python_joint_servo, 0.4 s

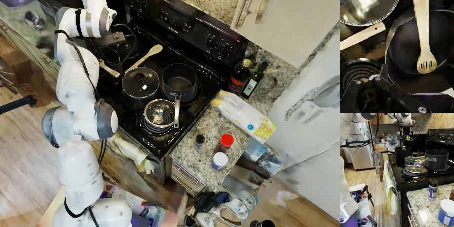R joints 27 35 -1 -62 5 102 -21, 668 343 172, 4 10 -99, -73 68 4, 83. Camera 76 -239 1007, 42 17 -89, 39 -92 1
arm.servo_j([0.466, 0.607, -0.024, -1.085, 0.091, 1.785, -0.361])
arm.gripper.move(0.083)

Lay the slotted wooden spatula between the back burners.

arm.servo_j([0.504, 0.558, 0.013, -1.091, 0.004, 1.673, -0.594])
arm.gripper.move(0.086)
